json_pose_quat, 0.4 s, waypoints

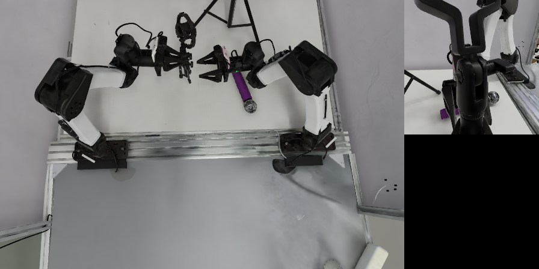R 263 3 159, -10 99 1, -99 -10 6, 52. L 268 64 220, -7 -100 -1, -100 7 2, 17. Camera -167 13 990, 22 0 -98, -4 -100 0
{"right": {"position": [0.263, 0.003, 0.159], "rotation": [0.460, -0.507, 0.488, 0.542], "gripper": 0.052}, "left": {"position": [0.268, 0.064, 0.220], "rotation": [0.518, 0.490, -0.515, 0.475], "gripper": 0.017}}

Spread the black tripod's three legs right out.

{"right": {"position": [0.249, -0.005, 0.131], "rotation": [0.535, -0.424, 0.594, 0.426], "gripper": 0.044}, "left": {"position": [0.268, 0.063, 0.219], "rotation": [0.490, 0.519, -0.487, 0.504], "gripper": 0.000}}
